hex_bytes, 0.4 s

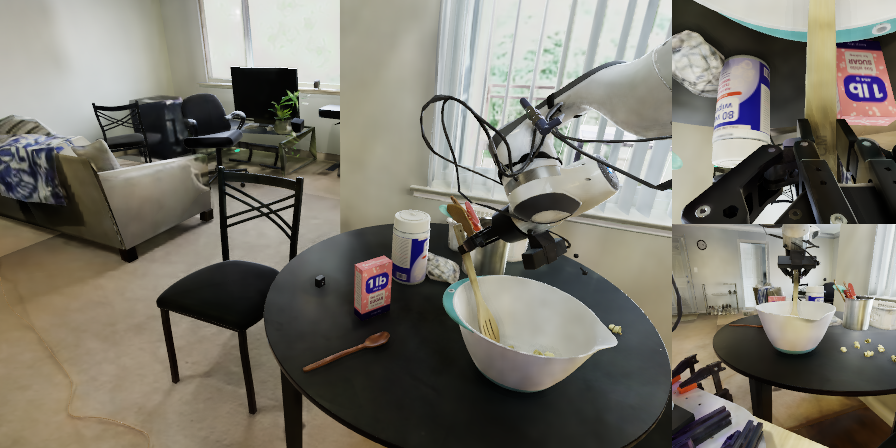R 304 452 852, -41 72 56, -81 0 -59, 22. Camera 701, 0 42 91, 100 0 0

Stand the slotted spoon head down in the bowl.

86F7FE83A7F47D3807FFF
